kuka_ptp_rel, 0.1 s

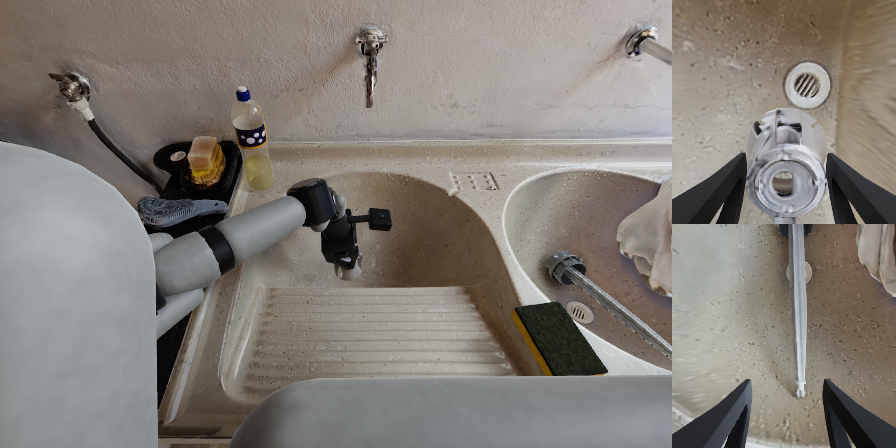R joints -43 120 -70 -116 73 17 -20, 289 -492 68, 41 5 -91, 12 -99 0, 44. L joints -31 28 -51 -95 -21 43 -64, 512 41 -90, 2 -28 -96, -100 -4 -1, 49. Torso joints 701. Base. Camera 63 62 479, 69 1 -72, 0 -100 -1

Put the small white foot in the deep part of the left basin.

R: GRIP(44.9)
L: PTP_REL {A1 0.95, A2 -1.79, A3 -0.01, A4 2.50, A5 -0.89, A6 -1.05, A7 0.91}
L: GRIP(8.1)
